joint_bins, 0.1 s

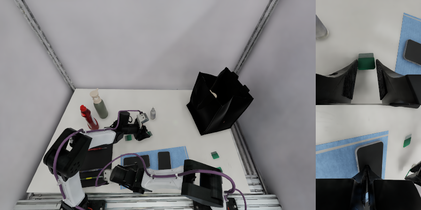R joints 77 114 67 -10 23 -30, 179 101 25, 50 41 -76, 83 4 56, 0. L joints -26 111 56 18 40 16, 366 18 51, 27 -85 -45, -91 -38 16, 37. Camera -49 -19 842, 62 -3 -79, -2 -100 2

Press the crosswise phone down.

128 128 128 128 128 128 0 126 123 132 111 119 120 0
